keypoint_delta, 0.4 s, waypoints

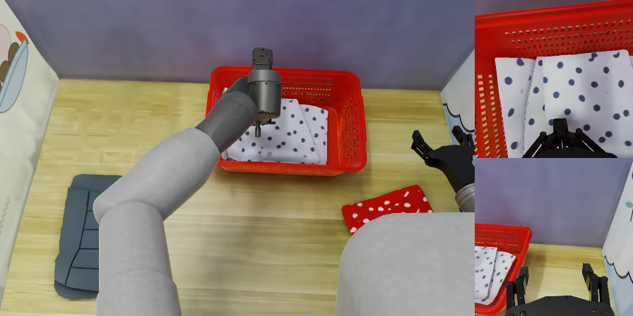R 379 762 434, -14 27 95, 99 2 14, 72. L 39 918 555, -2 93 36, 100 4 -5, 0. Camera 980, 0 89 45, 100 0 0

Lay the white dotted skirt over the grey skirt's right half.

L501517498498500499498500499
